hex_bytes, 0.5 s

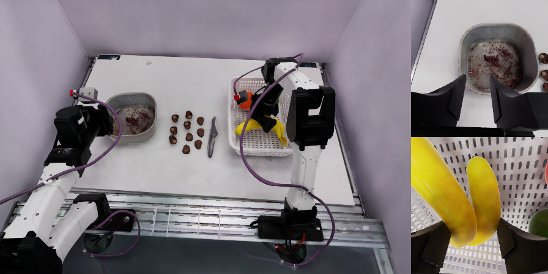R 224 768 529, -23 96 -15, 18 20 96, 69. L -352 658 478, -2 37 93, 100 0 2, 42. Camera 821, -1 85 52, 100 1 0

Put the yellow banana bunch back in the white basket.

7EC81086E80A8118030048008008008008008007C0
